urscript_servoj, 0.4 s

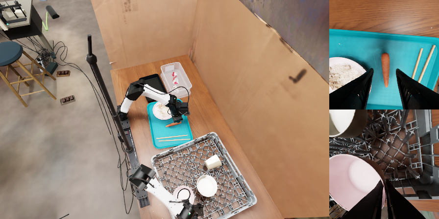R joints -55 100 80 -72 -16 -44, 217 -482 145, 21 16 -96, -17 -97 -19, 4. L joints -24 114 83 -47 -5 -21, 389 89 80, 21 -2 -98, -6 -100 0, 50. Camera 91 -505 1277, 16 50 -85, 95 -31 0
servoj([-0.9576, 1.7520, 1.3891, -1.2518, -0.2754, -0.7646]) # right
rq_move(244) # right
servoj([-0.4133, 1.9907, 1.4561, -0.8257, -0.0865, -0.3607]) # left
rq_move(113) # left

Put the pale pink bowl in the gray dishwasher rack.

servoj([-0.9509, 1.7579, 1.3471, -1.2107, -0.2416, -0.7567]) # right
rq_move(178) # right
servoj([-0.4386, 2.0486, 1.3147, -0.6434, -0.1018, -0.4296]) # left
rq_move(110) # left
